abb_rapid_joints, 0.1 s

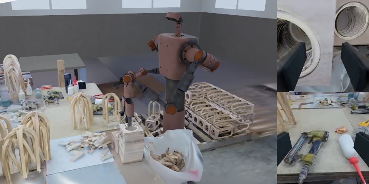R joints 60 -74 -79 -120 20 23 0, 371 -418 204, 93 -1 -36, -2 -100 -1, 78. L joints -120 -89 117 -100 -19 126 -32, 489 314 211, -1 0 -100, -5 -100 0, 43. Camera 938 1742 964, -32 -88 -34, -94 34 0
T_ROB_R: MoveAbsJ [60.4,-74.4,-79.2,-120.0,19.8,23.4,0.1], vmax, fine, tool0;
T_ROB_R: g_MoveTo 78.0;
T_ROB_L: MoveAbsJ [-120.4,-88.5,117.2,-100.1,-18.6,126.0,-31.5], vmax, fine, tool0;
T_ROB_L: g_MoveTo 43.1;

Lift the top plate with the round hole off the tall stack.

T_ROB_R: MoveAbsJ [60.4,-74.6,-79.3,-119.7,19.6,23.1,0.0], vmax, fine, tool0;
T_ROB_L: g_MoveTo 0.0;
